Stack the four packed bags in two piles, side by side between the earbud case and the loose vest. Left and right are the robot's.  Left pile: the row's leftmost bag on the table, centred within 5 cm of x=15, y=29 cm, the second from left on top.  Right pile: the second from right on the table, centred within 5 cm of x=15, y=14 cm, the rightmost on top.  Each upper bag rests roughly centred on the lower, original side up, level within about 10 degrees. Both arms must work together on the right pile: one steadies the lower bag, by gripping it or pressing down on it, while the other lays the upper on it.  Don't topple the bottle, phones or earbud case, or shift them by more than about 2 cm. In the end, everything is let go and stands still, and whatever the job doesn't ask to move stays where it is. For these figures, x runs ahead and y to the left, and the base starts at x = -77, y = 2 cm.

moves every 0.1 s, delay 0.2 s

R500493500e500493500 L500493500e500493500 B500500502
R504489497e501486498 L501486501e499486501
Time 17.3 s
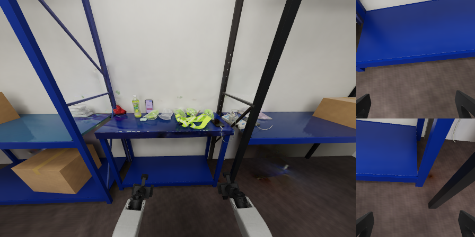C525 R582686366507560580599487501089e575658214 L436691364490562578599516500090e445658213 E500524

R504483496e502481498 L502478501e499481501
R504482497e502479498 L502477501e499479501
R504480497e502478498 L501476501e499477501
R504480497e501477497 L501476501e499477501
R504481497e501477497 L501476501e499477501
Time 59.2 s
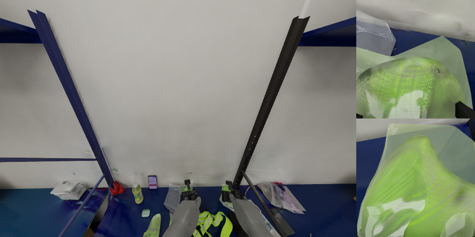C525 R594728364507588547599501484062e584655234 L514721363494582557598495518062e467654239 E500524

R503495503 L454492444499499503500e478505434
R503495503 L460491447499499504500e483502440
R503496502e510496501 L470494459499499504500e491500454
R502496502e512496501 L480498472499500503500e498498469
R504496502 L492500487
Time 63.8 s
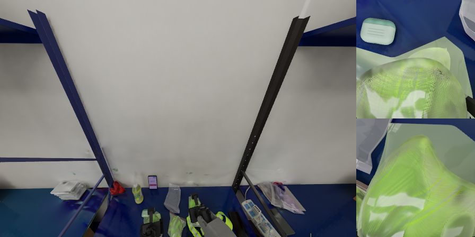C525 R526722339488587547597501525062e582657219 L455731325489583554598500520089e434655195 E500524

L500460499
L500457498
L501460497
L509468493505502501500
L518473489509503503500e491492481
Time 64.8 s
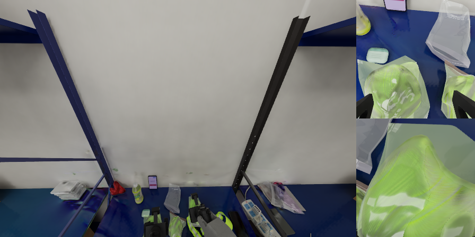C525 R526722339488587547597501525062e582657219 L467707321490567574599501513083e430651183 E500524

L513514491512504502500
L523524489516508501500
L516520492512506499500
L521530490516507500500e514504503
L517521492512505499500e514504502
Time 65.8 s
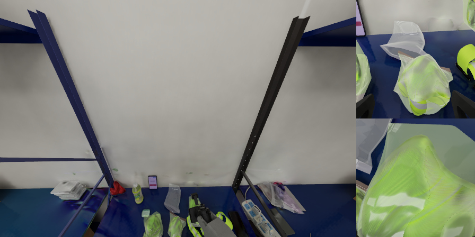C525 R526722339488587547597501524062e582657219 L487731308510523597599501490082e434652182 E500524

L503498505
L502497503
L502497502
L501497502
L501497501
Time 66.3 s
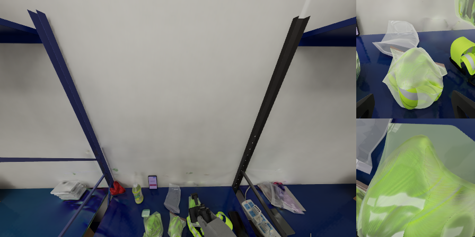C525 R526722339488587547597501524062e582657219 L489734307512518598599500488082e438653185 E500524

L501497501
L501498501
L500498501
L500498501
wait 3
L500505503502500500500
L500511505504501500500
L502517512505501500500
Re512496507 L503518517506500499500
Re515495509 L505514521504500499500
R503498502 L506508523
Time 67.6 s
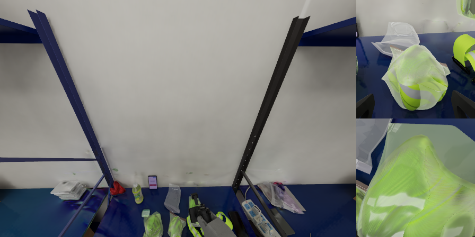C525 R526722339487587547597501524062e583657219 L489739310512512598599500487082e441655190 E500524

R506497504 L505503520
L503502517
R492501496e510496508 L501502508
R487501495e509496509 L500501502e508500501
R481500495 L500500499500499500495e507499498
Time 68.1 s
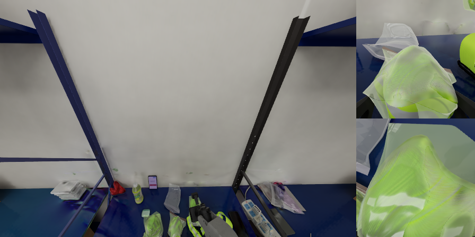C525 R526722339488587547597500524062e585656221 L491743319513509599599500487082e448658201 E500524

R478500496 L500502497500499500495
R460503490 L503502495500500500494
R446504484e474503504 L500501497500500500494
R442505481e473502504 L499499499500500500494
R447504485 L500500499500500500494
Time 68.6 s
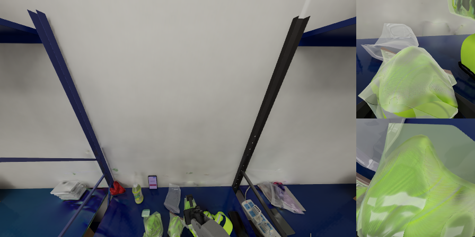C525 R518723337490587548597499524062e583657222 L491743320513509599599500487076e449658201 E500524

R461501492 L500500499500500500494
R466501494 L500499499500500500494
R476501494 L500499500500500500494
R485501496 L500500499500500500494
R494501497 L500499499500500500494
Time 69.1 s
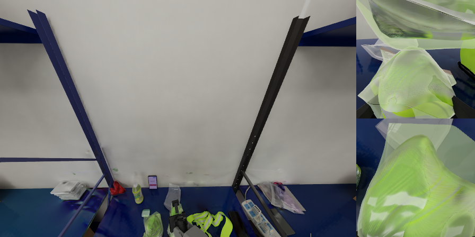C525 R493725330487587547597501525062e570658223 L492743320513508599599500487064e449658201 E500524

R498500499 L500499500500500500494
R502500500 L500500500500500500494
R502501499 L500499500500500500495
L500499500499500500495
L500499500500500500507
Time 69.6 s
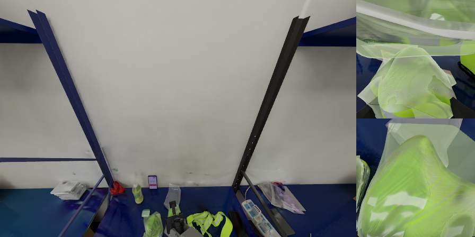C525 R490725329487587547597501525062e567658223 L492743320513508599599500487060e450658201 E500524

hold
R500502499
R500503499
R499505498
R498506496
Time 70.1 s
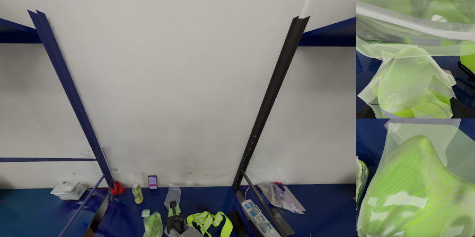C525 R490725329488587547597501525062e567658223 L492743319513508599599500487060e450658201 E500524

R498505496
R499505497
R499506497
R499506496
R499505496e504498503
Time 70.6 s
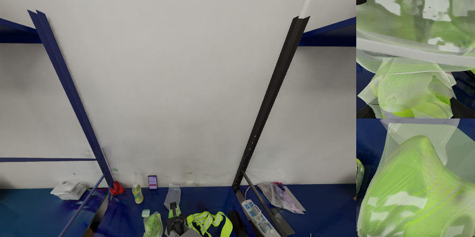C525 R491728328489587547597500524062e567658223 L491743319513508599599500487060e450658201 E500524

R499506496e504498503
R498505497
R501505499
R501505499
R501505498
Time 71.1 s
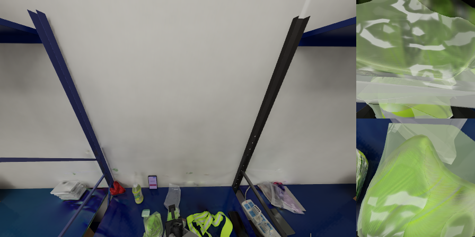C525 R489731326488587547597501525062e567658223 L491743319513508599599500487060e450658201 E500524

R500505498
R500505498
R499505498
R500507497
R500500500
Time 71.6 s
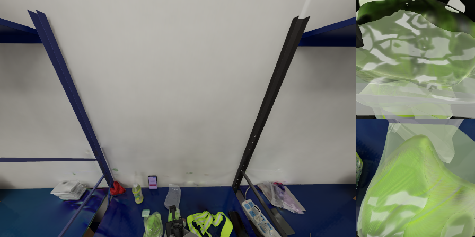C525 R490733326488587548597500524062e567658224 L491743319513508599599500487060e450658201 E500524

R500500500
R500500499
R500501498
R500501498
R500501497500500500528
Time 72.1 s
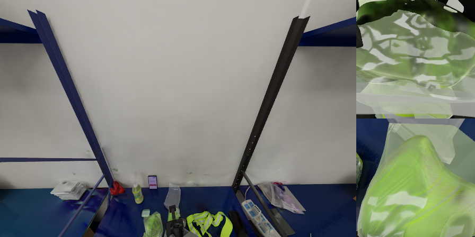C525 R490733327488587548597500524062e567658224 L491743319513508599599500487060e450658201 E500524

R500501497500500500528
R500501498500500500519
hold
hold
hold
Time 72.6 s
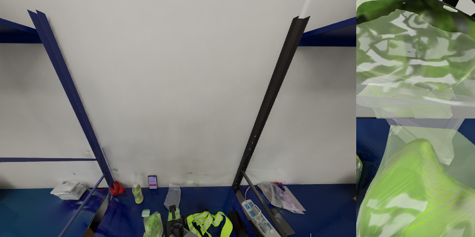C525 R490733327488587548597500524088e567658224 L491743319513508599599500487060e450658201 E500524

hold
R500494500
R500488500
R500475501
R499463502
R503459503 L500499500499500500521
R505461502 L500499500499500500521
R519469504503500501500 L499499500500500500514
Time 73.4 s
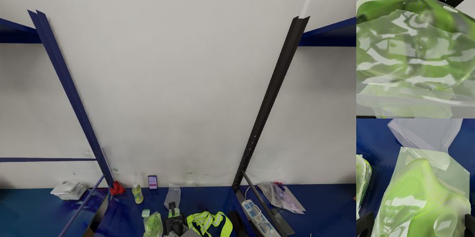C525 R489723328488587548597500524088e569658223 L491743319513508599599500487063e450658201 E500524

R533477505506500501500
R544485506506500500500 L499497493
R547488506506501500500 L498496488
R532489504504500500500 L496496475
R519491502503500500500 L494495467
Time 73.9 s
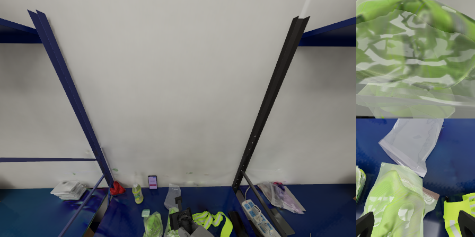C525 R501711330486583554597500524088e578658220 L492742319513508599599499487080e449658199 E500524

R507495501 L492492462496505501500
R499496499 L492489461494509502500e468485458
R499497499 L489487470495509502500e470486466
R499497499 L488490478496506502500
R499498499e505498503 L496495488497504501500
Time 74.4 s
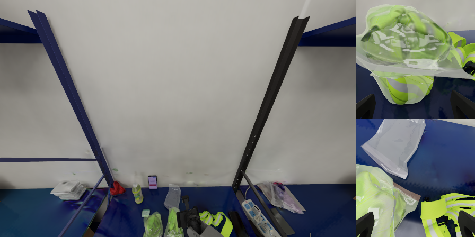C525 R509709332487581557597499523088e586656219 L490738304520513597598499480080e440654187 E500524

Re505498503 L499496498
L500498502
R503498502 L502498502
R502498502 L501498502
L501498501
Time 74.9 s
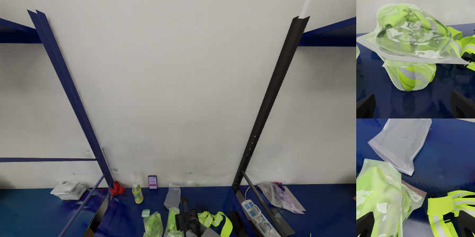C525 R507710330485582556597501525088e587656218 L487737300524516596597501475080e434652181 E500524

L501498501
hold
hold
hold
hold
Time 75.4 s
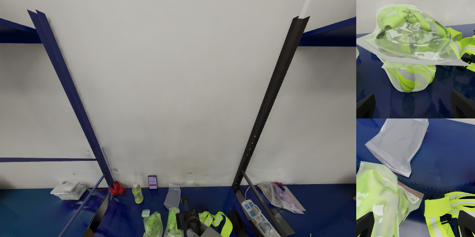C525 R508709330486582556597500524088e587656219 L488736300524516596597500475080e434652181 E500524

hold
hold
hold
hold
hold
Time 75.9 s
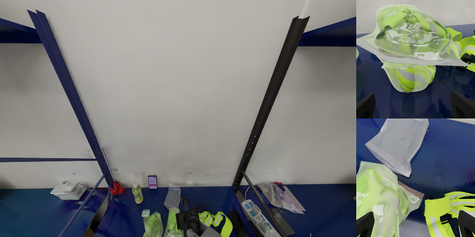C525 R508709330486582556597500524088e587656219 L488736300524516596597500475080e434652181 E500524

hold
hold
hold
hold
hold
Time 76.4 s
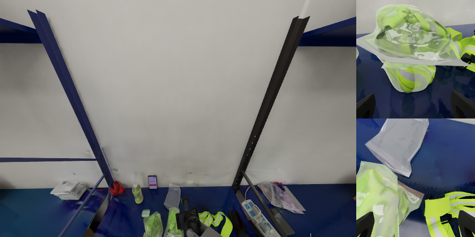C525 R508709330486582556597500524088e587656219 L488736300524516596597500475080e434652181 E500524

done
